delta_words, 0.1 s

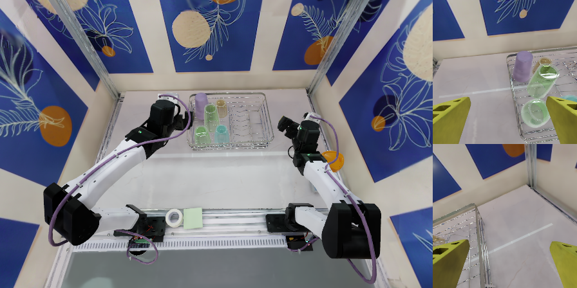R 332 664 492, 19 37 91, 91 28 -30, 93. L -165 587 495, 7 48 88, 100 2 -10, 93. Camera 854, -1 86 51, 100 1 0

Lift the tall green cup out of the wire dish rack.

L right 38 down 11 away 20 tipnear 7 cw 5
